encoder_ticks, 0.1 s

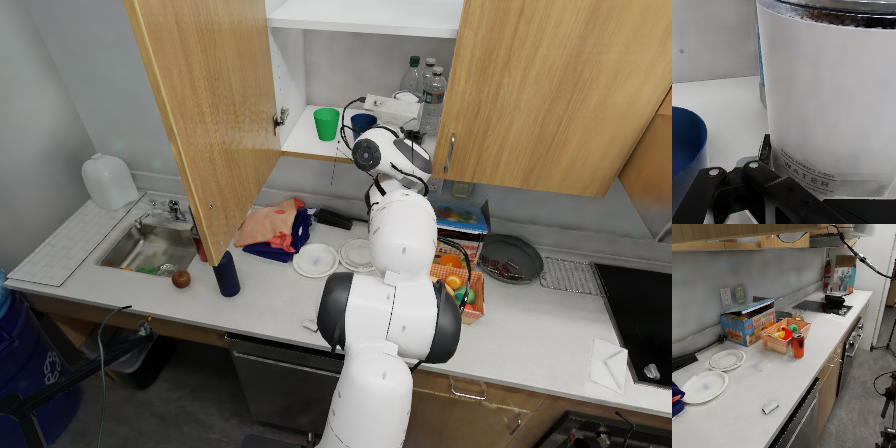R joints -12 25 14 -77 -69 166 -112, 876 8 575, 93 -18 -31, -19 -98 0, 81. Camera -143 -23 1122, 72 16 -67, 22 -98 0
1906,2327,2213,1168,1260,3938,772,81

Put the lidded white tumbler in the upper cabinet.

1906,2327,2213,1168,1260,3938,772,89
